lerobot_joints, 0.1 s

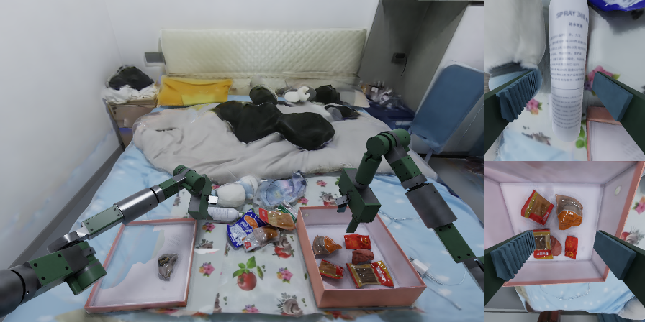R joints 153 -66 -123 -74 48 120 -66, 619 -348 192, 1 1 -100, 100 0 1, 75. L joints -138 -95 144 -47 -34 62 57, 787 115 59, 29 -23 -93, -95 8 -32, 71. Torso joints 505. Base. Camera 136 -3 786, 81 -1 -59, -2 -100 0
{"right_j1.pos": 152.8, "right_j2.pos": -65.6, "right_j3.pos": -122.6, "right_j4.pos": -73.8, "right_j5.pos": 47.9, "right_j6.pos": 119.9, "right_j7.pos": -65.6, "right_grip.pos": 87, "left_j1.pos": -138.1, "left_j2.pos": -94.7, "left_j3.pos": 143.6, "left_j4.pos": -46.8, "left_j5.pos": -34.2, "left_j6.pos": 62.3, "left_j7.pos": 56.6, "left_grip.pos": 83, "t1.pos": 505.0, "forward.pos": 0.0, "left.pos": 0.0, "turn_left.pos": 0.0}

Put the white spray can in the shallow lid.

{"right_j1.pos": 152.8, "right_j2.pos": -65.6, "right_j3.pos": -122.6, "right_j4.pos": -73.8, "right_j5.pos": 47.9, "right_j6.pos": 119.9, "right_j7.pos": -65.6, "right_grip.pos": 87, "left_j1.pos": -138.1, "left_j2.pos": -95.0, "left_j3.pos": 143.5, "left_j4.pos": -45.8, "left_j5.pos": -34.2, "left_j6.pos": 61.6, "left_j7.pos": 57.0, "left_grip.pos": 83, "t1.pos": 505.0, "forward.pos": 0.0, "left.pos": 0.0, "turn_left.pos": 0.0}
